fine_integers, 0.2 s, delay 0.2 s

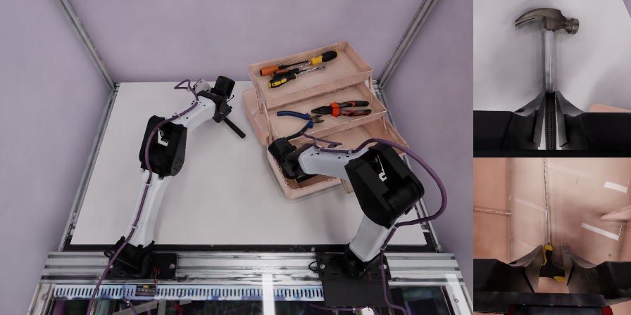R 325 -201 28, 49 -53 -69, -87 -38 -33, 34. L 566 96 23, 62 16 -77, 60 -72 34, 17. Camera -126 11 858, 51 2 -86, 1 -100 -2
32507,-20125,2767,22063,-16698,11713,3365,56630,9637,2328,26272,11227,10285,1698

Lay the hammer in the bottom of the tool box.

32378,-20015,11910,22099,-16846,11556,3464,56896,9737,2296,26204,11210,10373,0
